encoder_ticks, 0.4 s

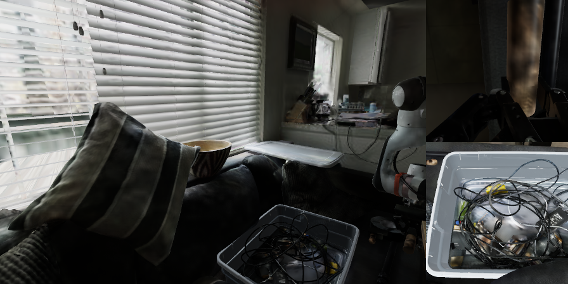R joints -60 65 -8 -110 44 170 -11, 126 -482 -228, -2 4 -100, 99 -10 -2, 34. Camera 221 693 415, 66 -72 -21, -74 -67 -3
1364,2788,1959,794,2548,3987,1918,34

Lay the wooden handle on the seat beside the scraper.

1319,2863,1996,866,2542,4034,1872,0
